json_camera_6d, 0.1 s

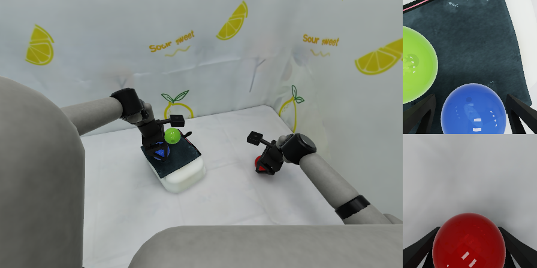R 224 114 733, -28 52 81, 56 -60 57, 59. L -132 55 681, 28 71 64, 26 59 -76, 73. Base. Camera 627, 0 -69 -72
{"right": {"position": [0.224, 0.114, 0.733], "rotation": [-0.779, -0.614, 0.126, 0.563, -0.597, 0.571], "gripper": 0.059}, "left": {"position": [-0.132, 0.055, 0.681], "rotation": [0.924, -0.381, 0.019, 0.259, 0.590, -0.765], "gripper": 0.073}, "base": [0.000, 0.000, 0.000]}

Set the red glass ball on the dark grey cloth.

{"right": {"position": [0.222, 0.112, 0.732], "rotation": [-0.780, -0.614, 0.122, 0.561, -0.598, 0.573], "gripper": 0.018}, "left": {"position": [-0.131, 0.054, 0.682], "rotation": [0.925, -0.380, 0.015, 0.257, 0.596, -0.761], "gripper": 0.074}, "base": [0.000, 0.000, 0.000]}
